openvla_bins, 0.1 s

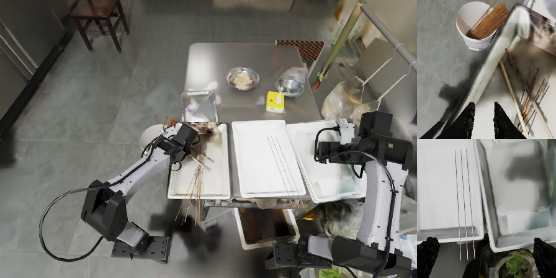R 416 52 739, 2 11 99, 100 4 -3, 94. L -141 45 918, -20 -2 98, 90 -40 17, 22. Camera 951, 0 -55 -84

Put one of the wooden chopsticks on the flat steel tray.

128 128 128 128 128 128 255 132 130 133 128 126 126 58
